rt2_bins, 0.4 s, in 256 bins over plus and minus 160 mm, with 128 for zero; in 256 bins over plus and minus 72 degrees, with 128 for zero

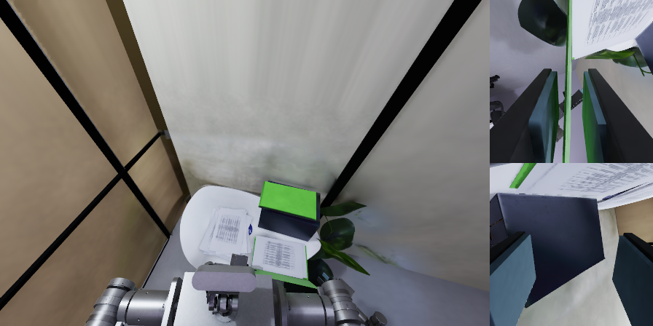R 187 -522 119, 78 56 -27, -52 83 21, 45. L 199 -114 156, 5 -84 -55, 93 -16 33, 13. Camera -55 -36 1362, 67 -1 -74, 2 -100 3

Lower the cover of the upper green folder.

0 87 156 139 121 80 131 113 128 128 128 128 128 128 217
